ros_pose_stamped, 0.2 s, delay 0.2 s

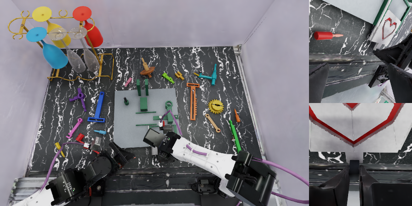R 112 -65 34, 0 0 -100, 2 -100 0, 14. L 109 107 94, 49 -46 -74, 44 -60 66, 91. Camera 73 -3 839, 37 -2 -93, -2 -100 1
right_pose: {position: {x: 0.1118, y: -0.0654, z: 0.0339}, orientation: {x: 1.000, y: 0.010, z: -0.001, w: 0.000}}
right_gripper: {position: 0.0141}
left_pose: {position: {x: 0.1089, y: 0.1072, z: 0.0941}, orientation: {x: 0.880, y: 0.312, z: 0.163, w: 0.320}}
left_gripper: {position: 0.0910}

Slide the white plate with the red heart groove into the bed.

right_pose: {position: {x: 0.1590, y: -0.0627, z: 0.0341}, orientation: {x: 1.000, y: 0.022, z: 0.015, w: -0.007}}
right_gripper: {position: 0.0000}
